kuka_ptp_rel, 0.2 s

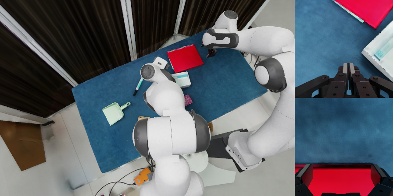R joints -5 31 -4 -111 12 141 31, 617 -335 64, 1 9 -100, -100 7 -1, 80. L joints -9 22 -13 -128 -46 166 35, 567 24 95, 24 -36 -90, -84 -55 0, 1. Camera 169 281 1135, 27 -11 -96, -40 -92 0

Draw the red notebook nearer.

R: PTP_REL {A1 0.00, A2 0.12, A3 0.01, A4 0.14, A5 0.00, A6 -0.07, A7 0.02}
R: GRIP(80.0)
L: GRIP(0.3)
